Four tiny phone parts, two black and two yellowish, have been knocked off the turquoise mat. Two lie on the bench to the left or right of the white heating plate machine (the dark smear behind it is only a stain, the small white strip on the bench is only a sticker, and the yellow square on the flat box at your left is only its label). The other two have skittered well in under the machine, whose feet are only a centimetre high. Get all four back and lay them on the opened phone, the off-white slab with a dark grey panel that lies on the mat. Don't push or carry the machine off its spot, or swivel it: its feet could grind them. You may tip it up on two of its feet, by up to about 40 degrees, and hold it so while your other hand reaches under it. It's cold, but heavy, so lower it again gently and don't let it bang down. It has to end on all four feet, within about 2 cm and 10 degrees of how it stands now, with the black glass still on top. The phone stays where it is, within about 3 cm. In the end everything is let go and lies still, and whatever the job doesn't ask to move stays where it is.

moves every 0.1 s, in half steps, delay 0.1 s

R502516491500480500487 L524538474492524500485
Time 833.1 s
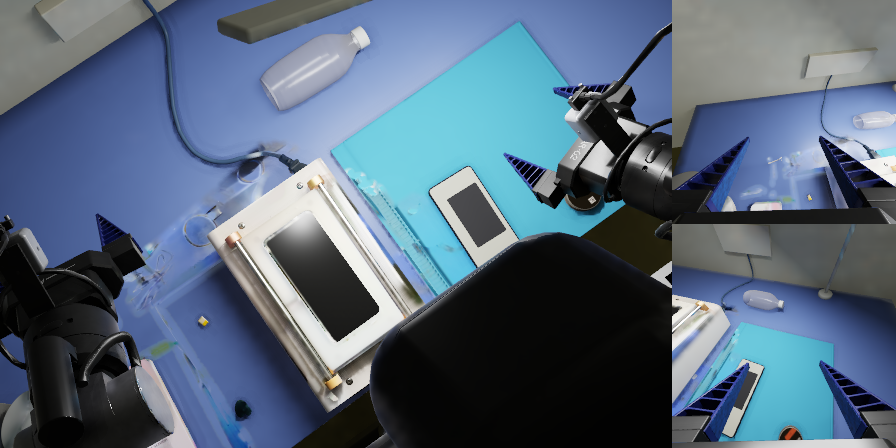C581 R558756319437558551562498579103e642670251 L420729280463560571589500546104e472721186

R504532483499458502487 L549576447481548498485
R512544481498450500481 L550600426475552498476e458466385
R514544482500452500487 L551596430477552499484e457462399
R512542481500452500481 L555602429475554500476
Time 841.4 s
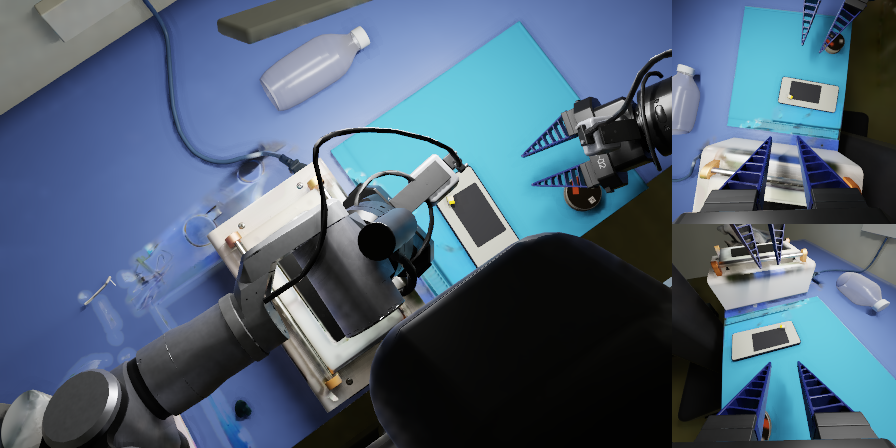C581 R562776308420555476471500596040e627676293 L518761288533589533570501428039e446697227

L416462426500480500500
L417474419503480497500e436496386
L414492408505480495500e441494356
L415500405506478492500
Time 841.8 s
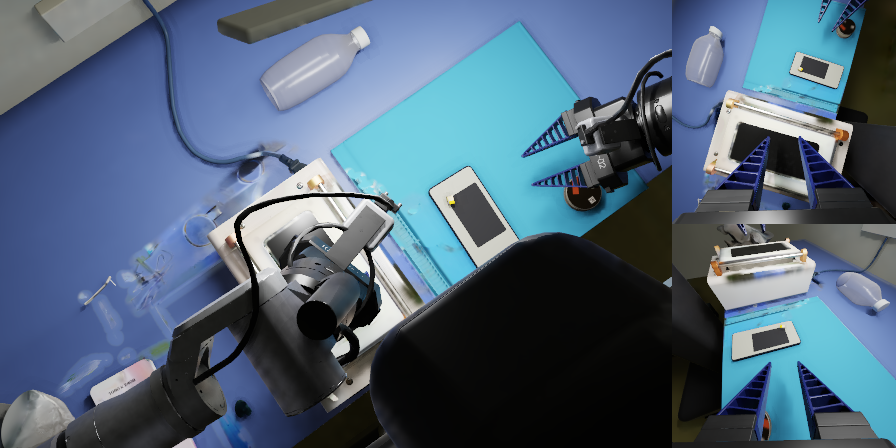C581 R562776308420555476471500596040e627676293 L500754273527589538579502439043e432693209

L415504403507478494500
L415502405509478494500
L415504403507478494500
L413508404505480495500
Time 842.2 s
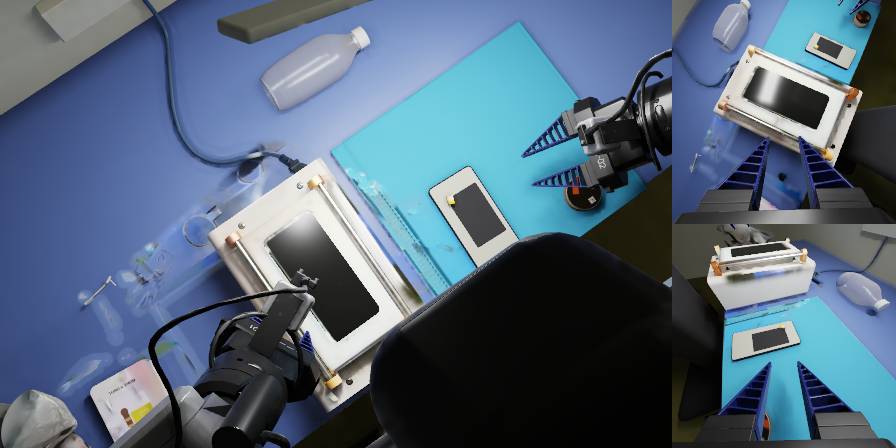C581 R562776308420555476471500596040e627676293 L482754255524585548588502453043e424681177

L425520409505482495500
L436534413503484497500e522416421
L454556421501490498500e527464442
L466570428500492498500
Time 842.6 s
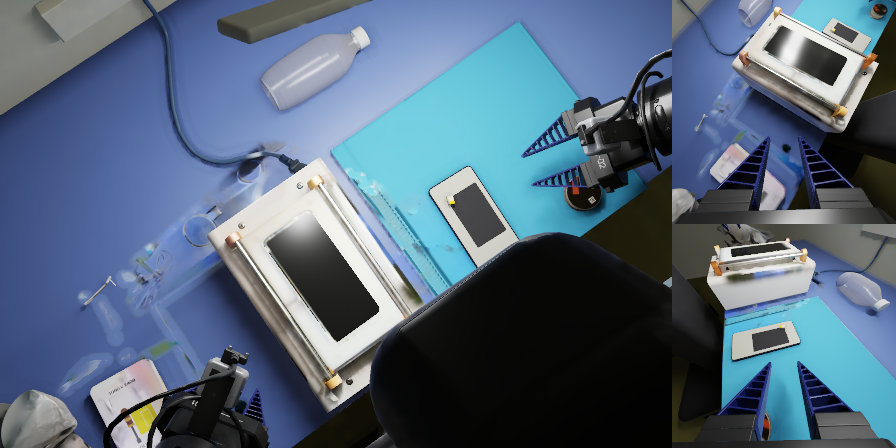C581 R562776308420555476471500596040e627676293 L468759238521581554593501463043e425662156

L480584435498494499500
L490592441
L495574454
L495552464
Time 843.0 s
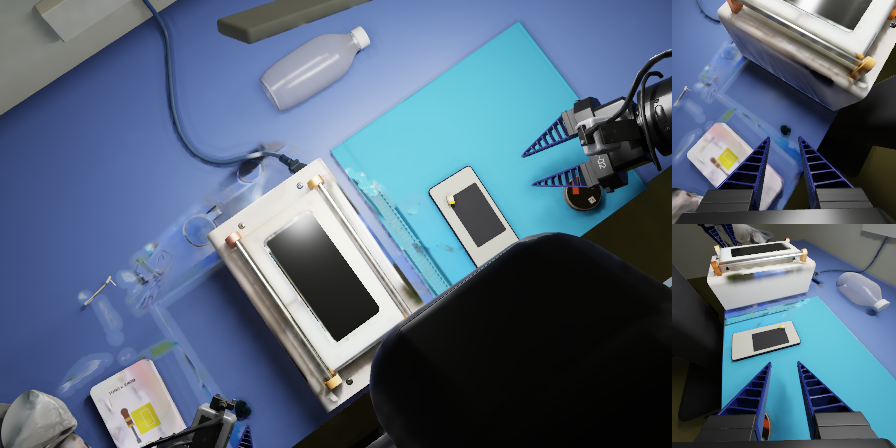C581 R562776308420555476471500596040e627676293 L464775226520581555594500465043e431666150

L496524484
L498508492
hold
hold
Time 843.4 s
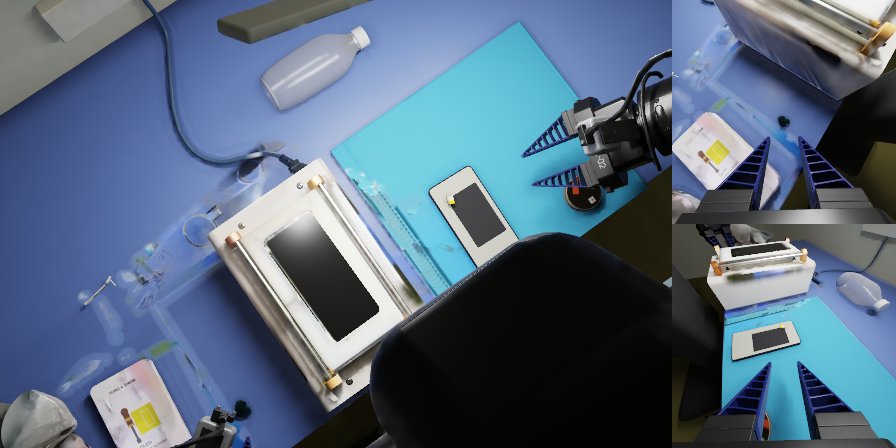C581 R562776308420555476471500596040e627676293 L464779223520582554594500466043e433669148

L503526512
L508550525
L508550527
L505540521
L503528514
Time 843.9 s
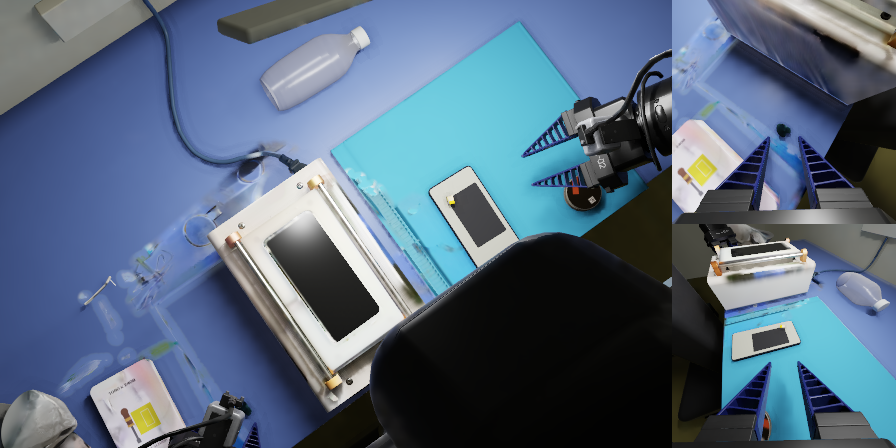C581 R562776308420555476471500596040e627676293 L465786227520581555594500466043e434677151

L502518510
L500512502
L500510500
L500506498500500500460
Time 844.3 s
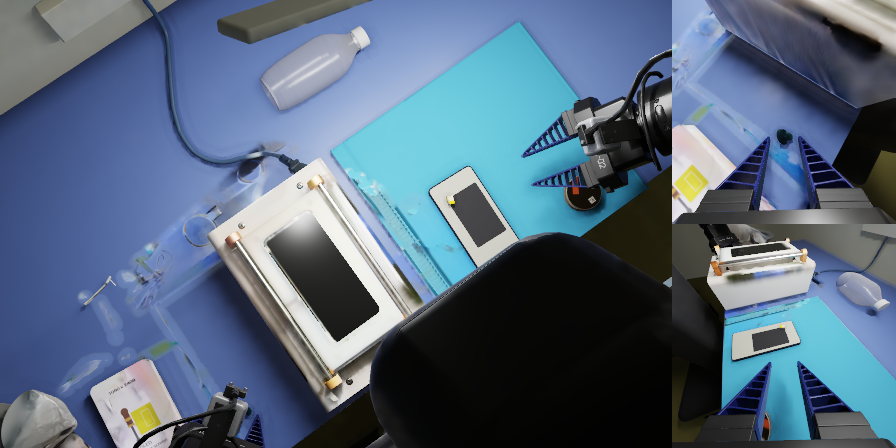C581 R562776308420555476471500596040e627676293 L465790229520582554594500466043e434682153

L500502500500500500460
L500500500500500500471
L500500500500500500482
L500500500500500500482
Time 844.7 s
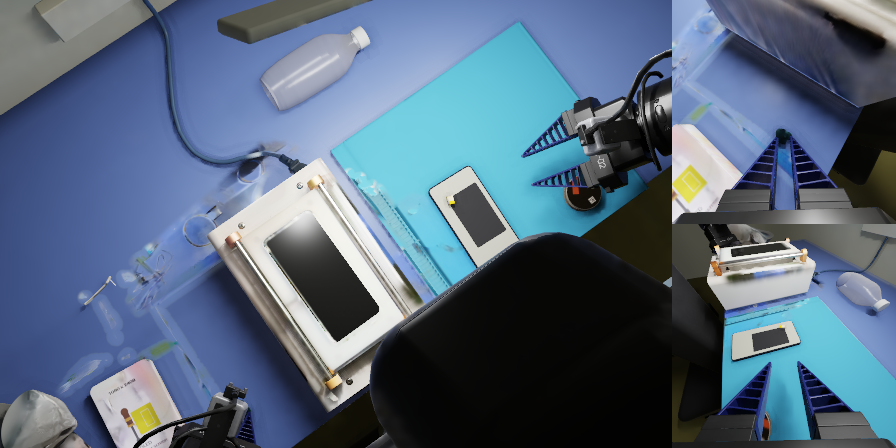C581 R562776308420555476471500596040e627676293 L465791229520582554594500466019e434681153

L500500500500500500482
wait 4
L499480504
L498458509
L499424539
L501400565
L505388581
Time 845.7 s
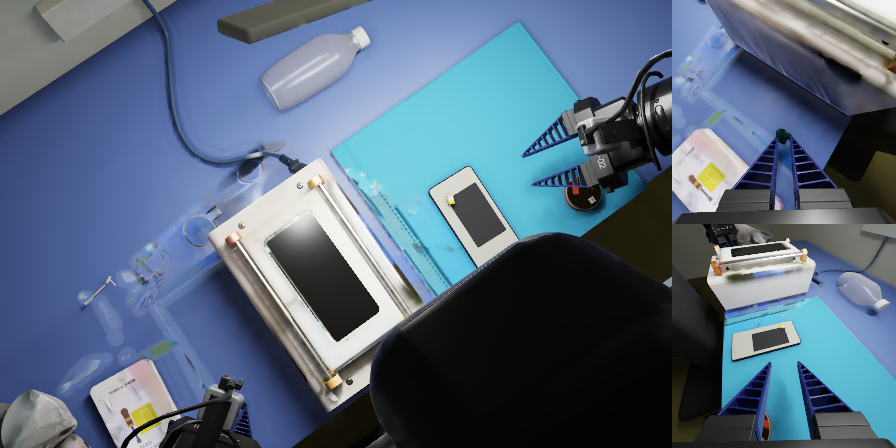C581 R562776308420555476471500596040e627676293 L465781233519582554594500466019e430676155

L505390579
L516402585493500504490
L527416586483496506490
L554436596471494507490
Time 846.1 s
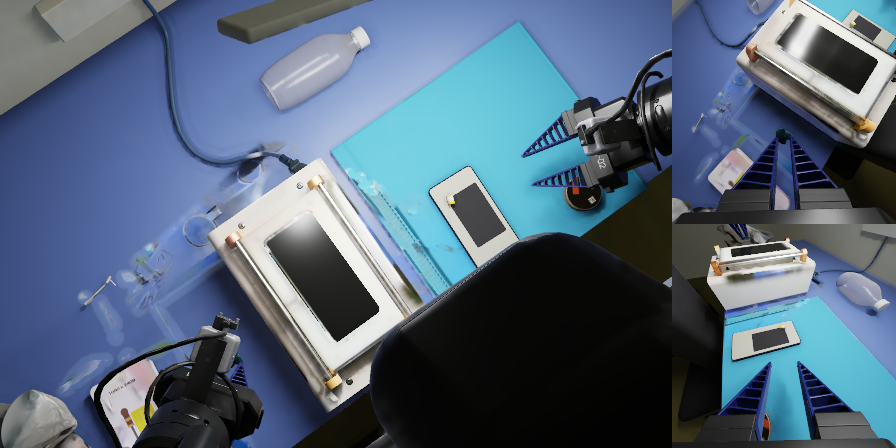C581 R562776308420555476471500596040e627676293 L466763246518585550595500468019e424671164

L565456600462490511490
L580466608452490516490e563590769
L583474607446490517490e599536774
L585486595458494512490
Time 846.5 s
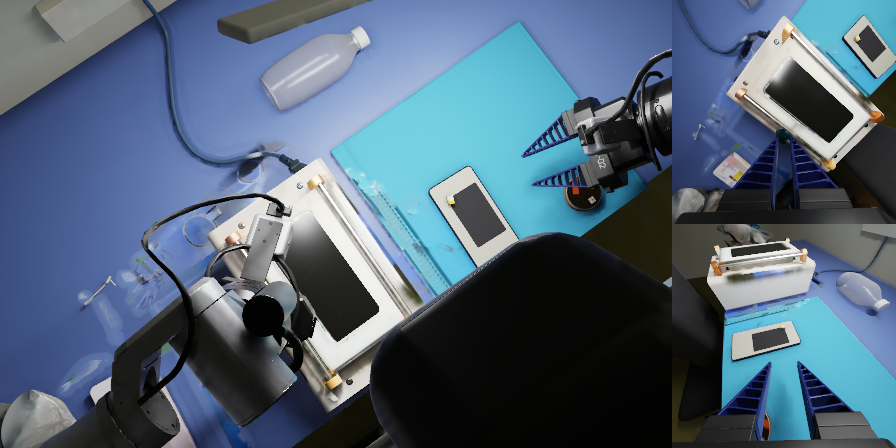C581 R562776308420555476471500596040e627676293 L481754267508598521597497476019e430689209

L577498580466496512490
L587514555481508505490
L594524541494518499490e575476571
L597542520510528491490e541490533
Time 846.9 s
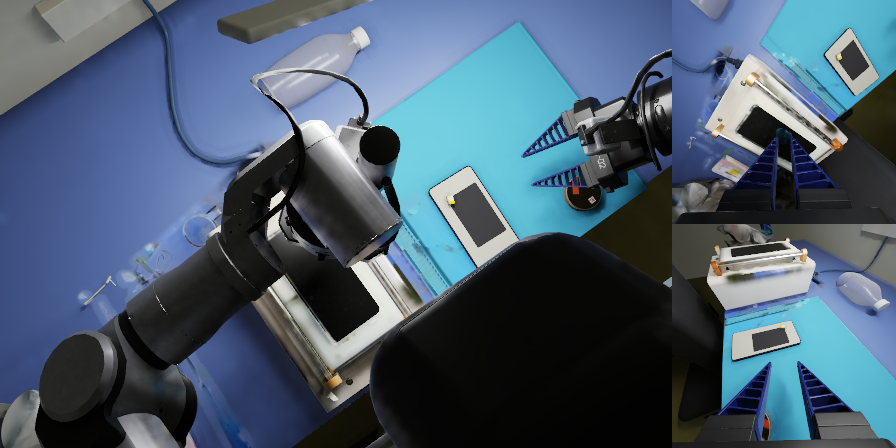C581 R562776308420555476471500596040e627676293 L498753281503600502597497475019e450688239

L601550511524538488490
L609558492531546482490
L619560484534550479490
L617562480536548479490
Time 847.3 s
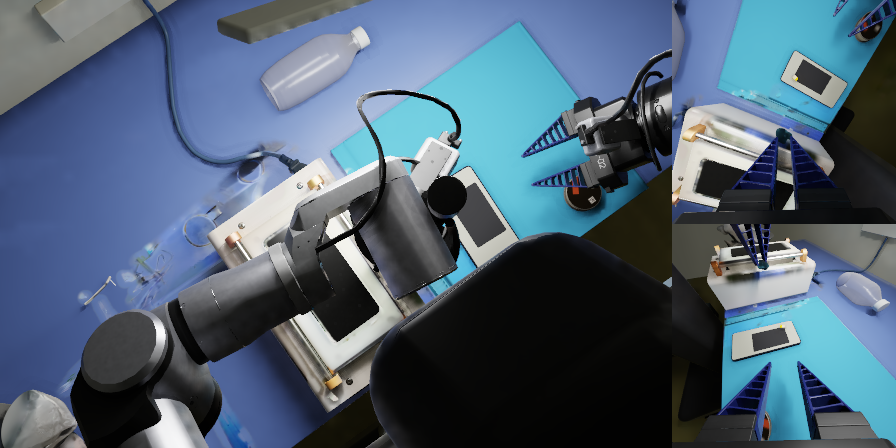C581 R562776308420555476471500596040e627676293 L522764284516597517584495447019e457691242

L619562480536550477490
L606562479530546480490
L595564483527540483490
L557562490516522490490
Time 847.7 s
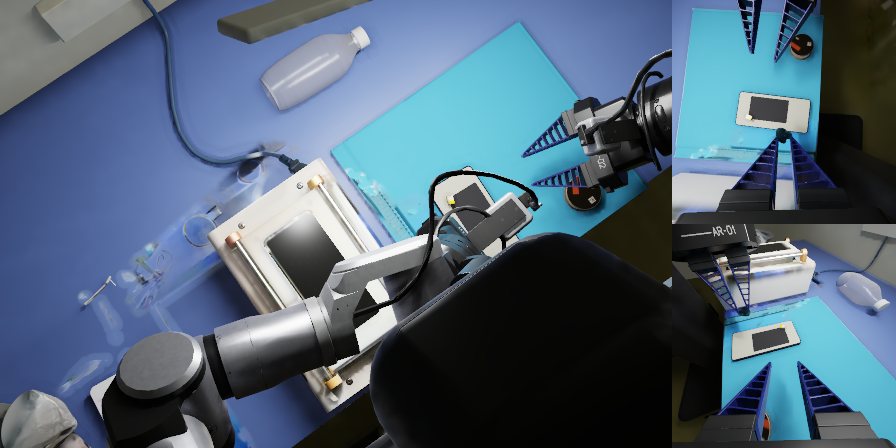C581 R562776308420555476471500596040e627676293 L546776282539586532561502421019e461700236

L523562494505508497490
L506542501
L502526500
L500512502500500500514
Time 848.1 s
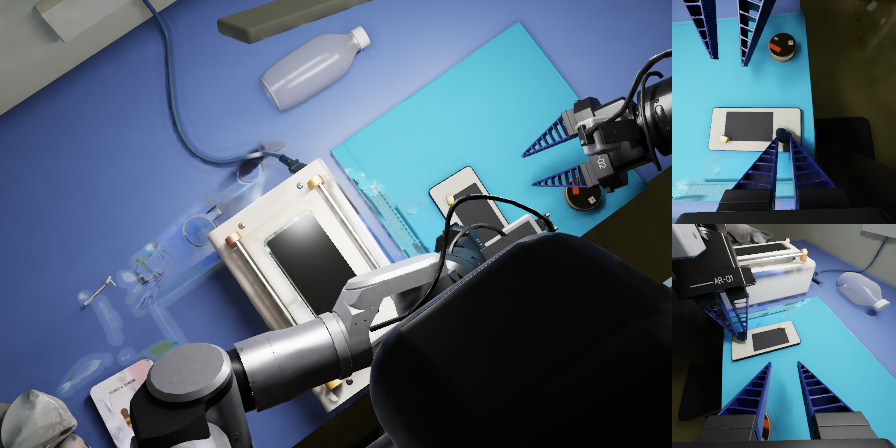C581 R562776308420555476471500596040e627676293 L551786281544584533555504417019e466704233

L500504500500500500512
L500500500500500500510
hold
hold
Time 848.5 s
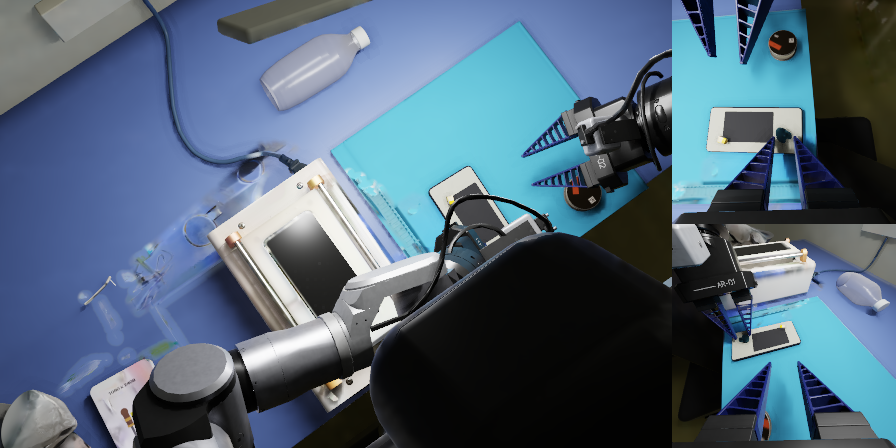C581 R562776308420555476471500596040e627676293 L551787281544584533555504417029e466705233

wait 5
L489464498
L477428497498498500500
L441420510498494499500
L410430518495492497500
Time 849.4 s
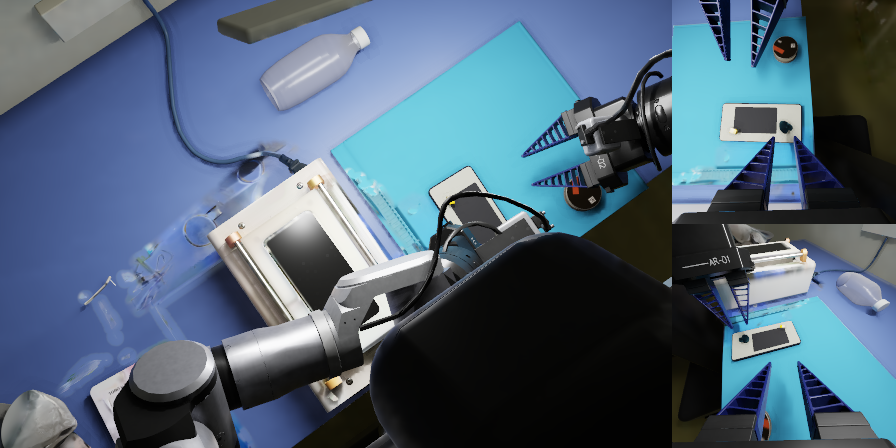C581 R562776308420555476471500596040e627676293 L547779280544584532556503417029e460701234

L384440524494490499505
L389438525494490499505
L387440525494490499500e425450471
L387440525494490499500e432450467
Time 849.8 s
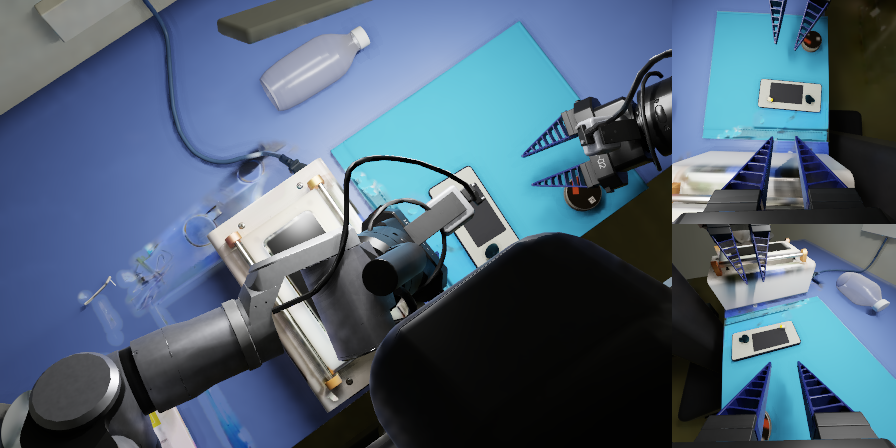C581 R562776308420555476471500596040e627676293 L525767284542586530561497421034e443690231

L397448527491482498500
L408454528489474498500
L427468528485464497500
L435478530481456498500
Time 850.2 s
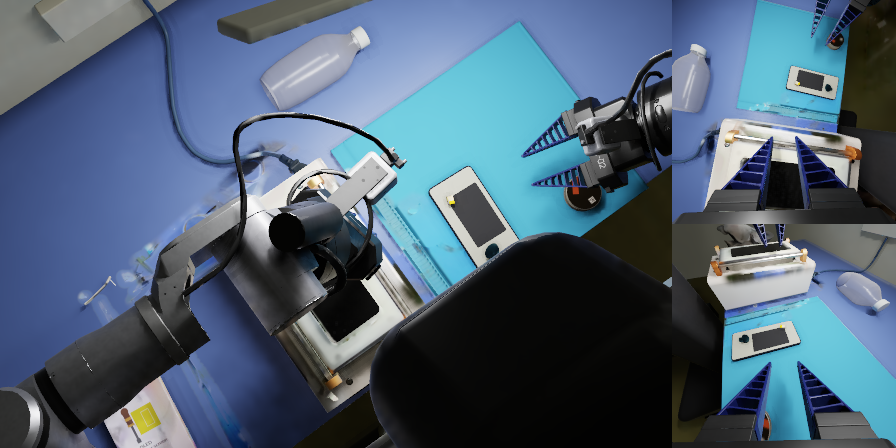C581 R562776308420555476471500596040e627676293 L505757288539588529573490432034e433682227

L456488529477446497500
L467494533472438496500
L481500531472436494500
L479502534472434494500e533520527
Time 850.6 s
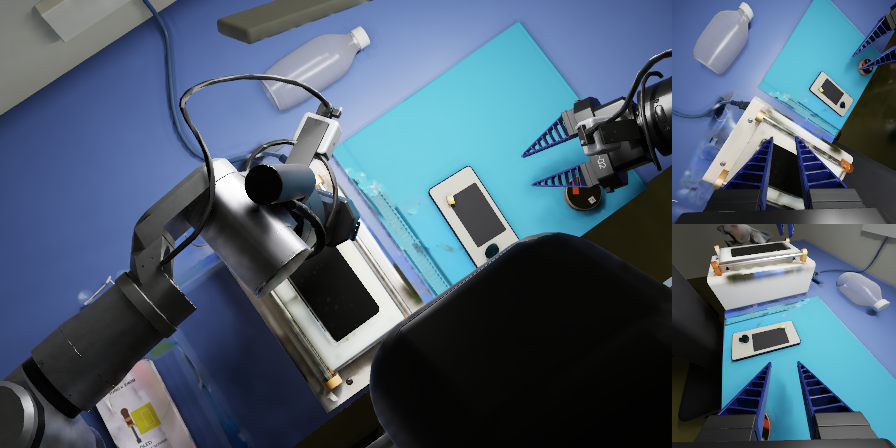C581 R562776308420555476471500596040e627676293 L496756293530592526593479470034e434680230

L481504531470432495500e536520528
L483506531470430495500
L482504529470432495500
L482504529470432495500
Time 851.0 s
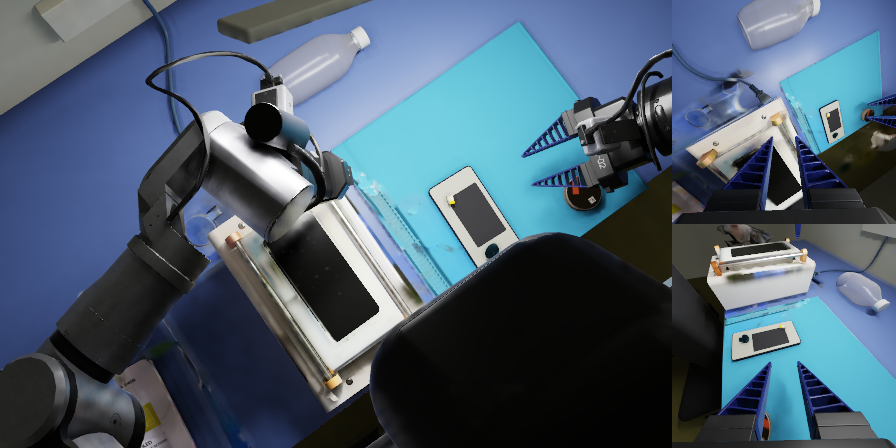C581 R562776308420555476471500596040e627676293 L493757299522596518594474523034e441683236

L483502525479448497500
L488500517487466497500
L494500510493484498500
L499498504
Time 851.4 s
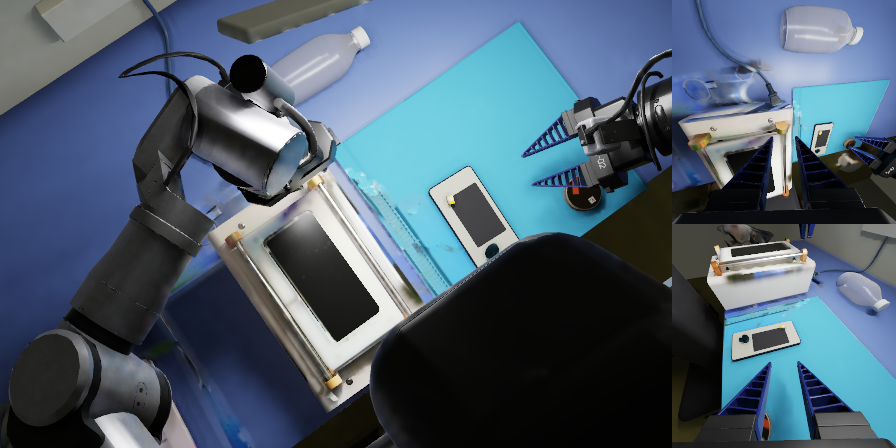C581 R562776308420555476471500596040e627676293 L490758303520597511580478555034e446682240

hold
hold
hold
L504520501493500512500
L506542501483500523500
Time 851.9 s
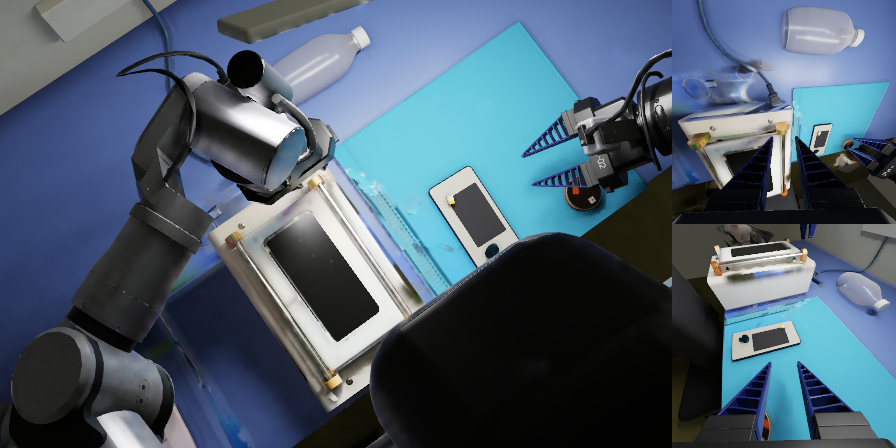C581 R562776308420555476471500596040e627676293 L490758303518598510580479556034e448682242

L508544498483500523500
L493536498487500522500
L493524496493500514500
L501514496497500505500
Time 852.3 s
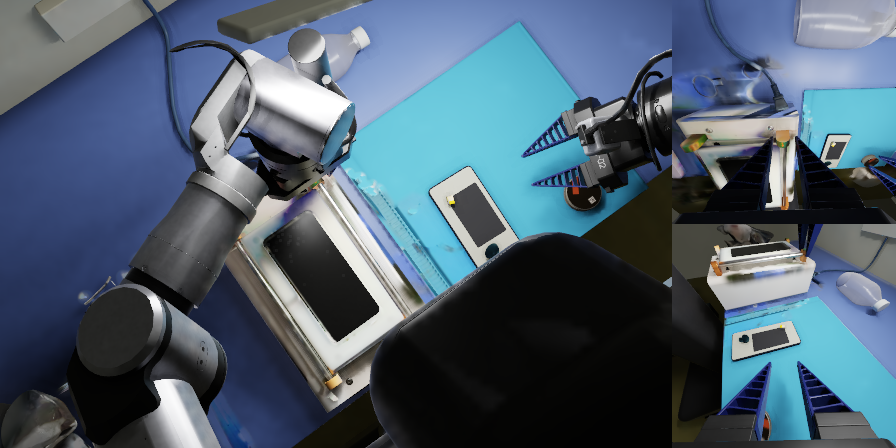C581 R562776308420555476471500596040e627676293 L491765303506600500582495557034e459682248

L497508497499498502466
L500504498499500502466
L500502500500500500480
L500502500500500500481
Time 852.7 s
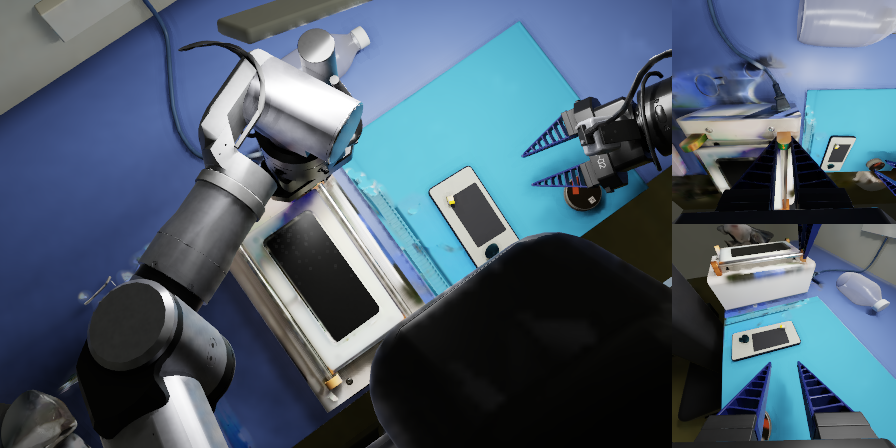C581 R562776308420555476471500596040e626676293 L491766302503600498582499557020e460682249

L500502500500500500481
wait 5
R464506480498496507500 L497492497503500497490
R428510458495492512500 L492484494506500492490
R409512448493492514500 L487476491507500488490
R409510448495492514500 L487474489509500486490
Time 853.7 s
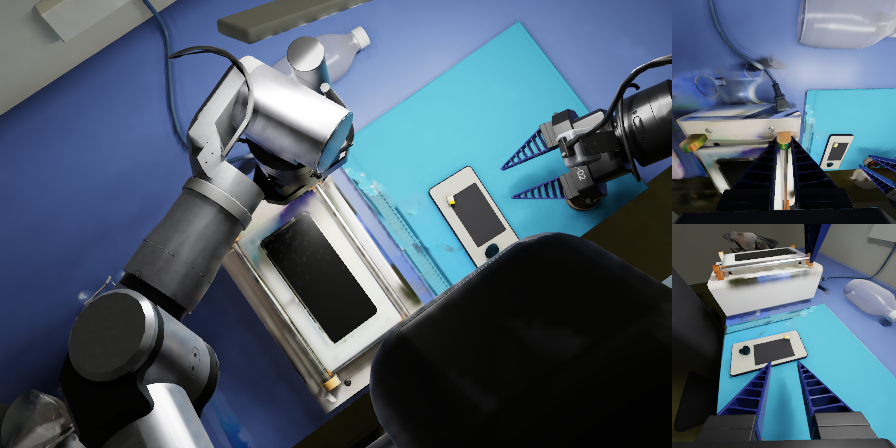C581 R553778302418550472468501595040e624681293 L490765302506600501582494558020e455682246

R411510445495490514500 L484470485512502481490
R411510447495490515500 L483468481513502478490
R414512451495492514500 L479466480515502478490
R419514454495492512500 L478466478517502475490
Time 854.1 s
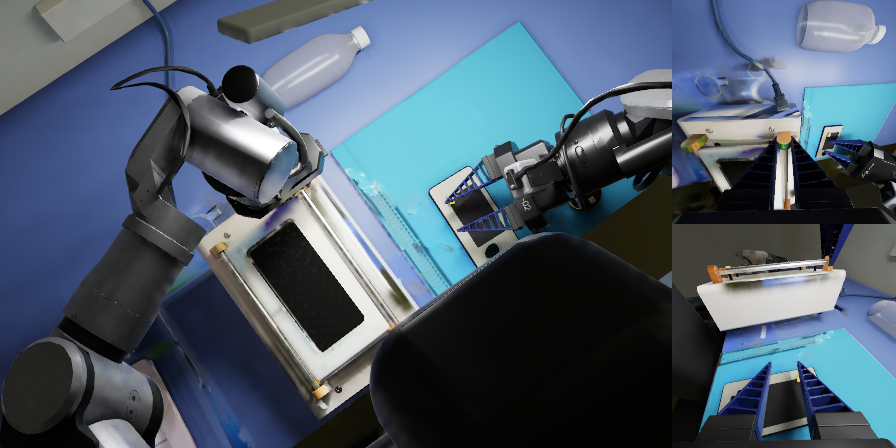C581 R534780291415540465462500592040e618690292 L485760299519598510580479557020e443683236

R424514459496494509500 L474468477519500475490
R429514463499496506500 L472472476519500475490
R434516466 L474474476517502475490
R437516470 L474478477515502476490
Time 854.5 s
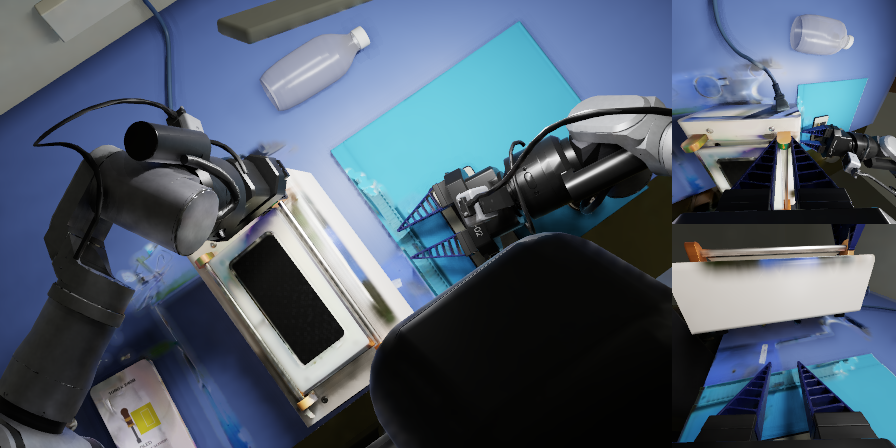C581 R520783284415535461458500591040e610698291 L480755295533592521575461553020e432685223

R454510478 L476482479513500478490
R470506485 L479484480512498481490
R488504495 L484488485509498486490
R497502497 L487492489507500488490
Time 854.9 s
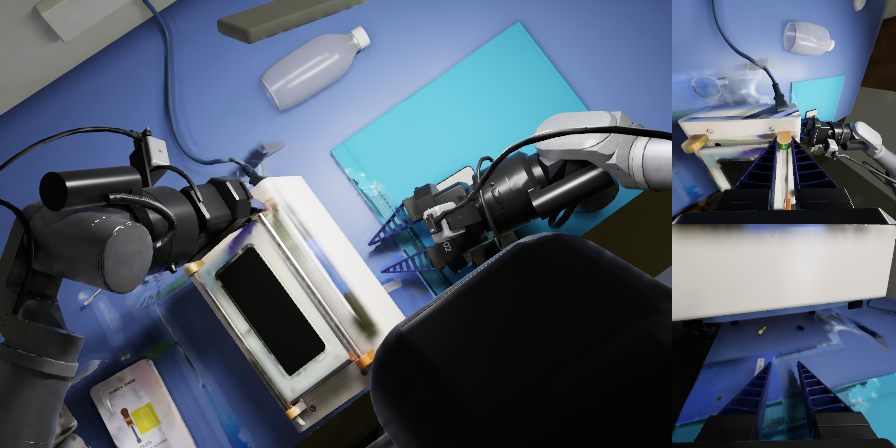C581 R511785279415534461458500591040e605702290 L475751291547583529569445547020e427686210

L494494493504500493490
hold
hold
hold
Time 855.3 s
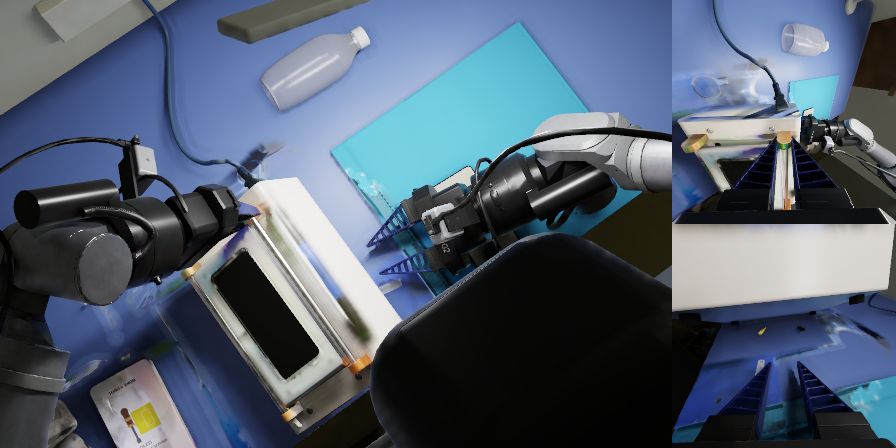C581 R510785279415534461458500591040e604703290 L473750290551580532566440546020e426687205

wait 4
R470502503498496500500 L501498498
R441506504497490503500 L500498498501500498490
R423502504498488507500 L497496497503502495490
R427506505499488504500 L497496495
R429506505499488504494 L497498497501500496490
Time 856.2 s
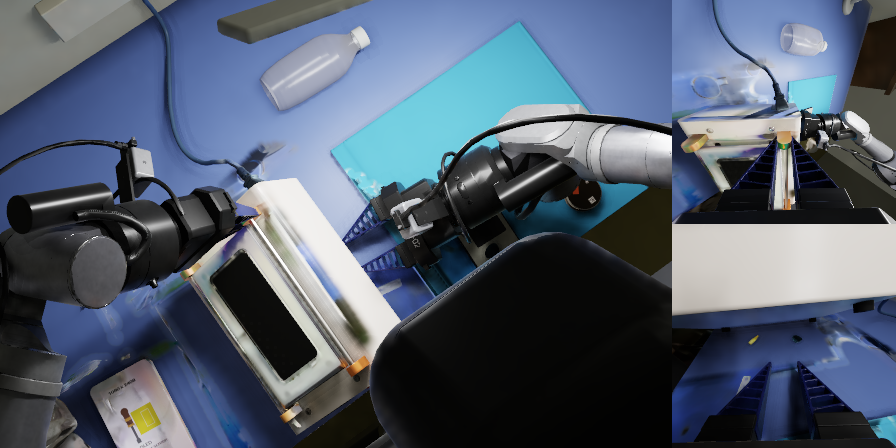C581 R499786279417532455452501588040e593706292 L472750289552579533565438545020e426687204

R428506507499488504494 L497498497
R448508506499492502500
R469504507
R489504505
